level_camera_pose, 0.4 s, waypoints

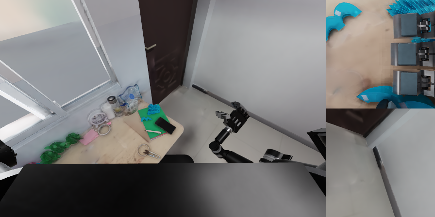R 467 723 492, -19 75 64, -98 -6 -21, 114, tips -111 -40 144, -162 -174 130, -136 -195 131, -109 -214 123. L -473 809 -57, -61 79 8, 35 18 92, 14, tips -110 72 125, -90 89 120, -67 107 120, -45 126 114. Base. Camera 818, -1 81 59, 100 1 0
R617681373481575564402494479114t500500500i500500500m500500500r500500500 L382702236439579508535518592014t500500500i500500500m500500500r500500500 B500500500

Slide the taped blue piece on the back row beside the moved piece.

L402702233451582530573519566013
